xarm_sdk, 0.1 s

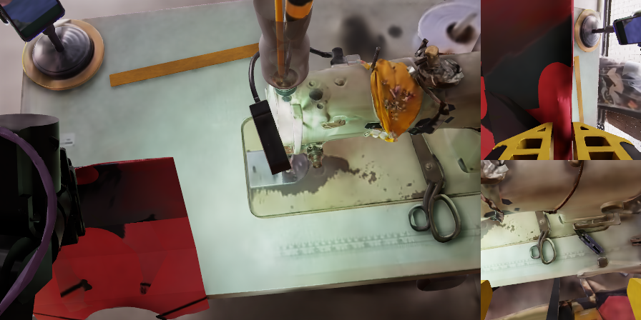R 274 -277 298, 45 -1 -89, -2 -100 -1, 93. L 234 261 284, 60 26 -76, 77 8 64, 9. Camera 5 4 863, 40 7 -91, 3 -100 -7
right.set_servo_cartesian([274.2, -277.4, 297.9, -179.6, -26.9, -1.5])
right.set_gripper_position(850)
left.set_servo_cartesian([233.6, 260.7, 284.3, 139.9, -8.9, 103.2])
left.set_gripper_position(79)

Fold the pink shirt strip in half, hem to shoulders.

right.set_servo_cartesian([274.1, -277.4, 298.1, -179.6, -26.9, -1.5])
left.set_servo_cartesian([262.2, 266.0, 303.2, 138.1, -8.7, 104.0])
left.set_gripper_position(0)
